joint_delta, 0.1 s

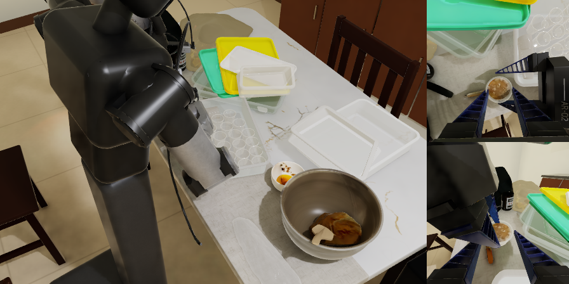R joints -32 -14 65 -94 -7 16 -72, 298 242 93, 36 90 -23, 93 -37 -1, 69. L joints -28 90 -40 -135 66 56 53, 297 245 102, 28 -22 -94, -41 -91 9, 52. Camera -289 -807 978, 42 58 -70, 81 -59 -1

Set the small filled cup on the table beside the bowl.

R504501500501505494499494 L500500500500500500500497
